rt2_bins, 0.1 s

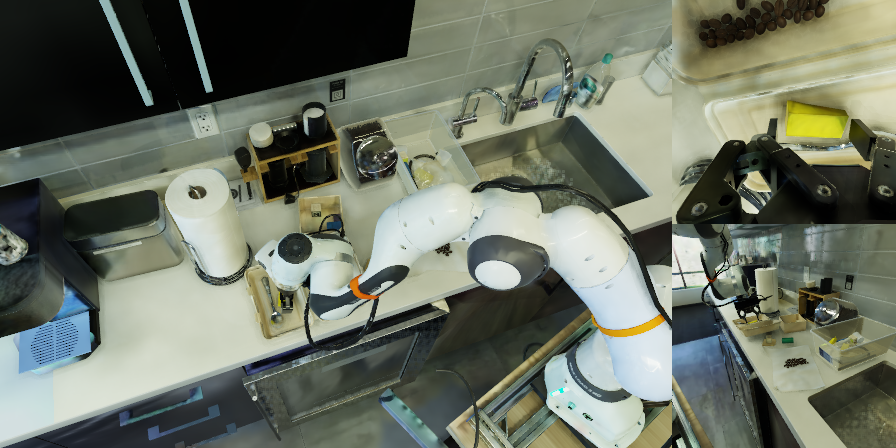R 606 433 34, 24 4 -97, -84 51 -18, 73. Camera 74 634 1188, 46 -32 -83, -58 -82 0

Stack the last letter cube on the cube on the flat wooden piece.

0 131 123 136 129 129 115 46
